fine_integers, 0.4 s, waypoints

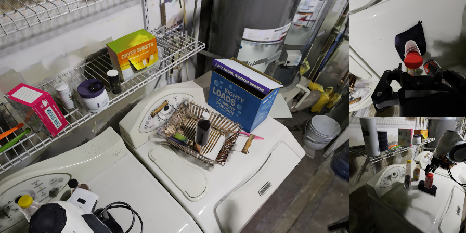R 480 56 138, 25 -7 -97, 27 96 0, 88. Camera 138 -9 908, 48 -45 -75, -68 -73 0
47964,5581,13772,4002,28555,-492,8760

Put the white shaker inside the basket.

52001,589,23998,1737,27771,231,8060
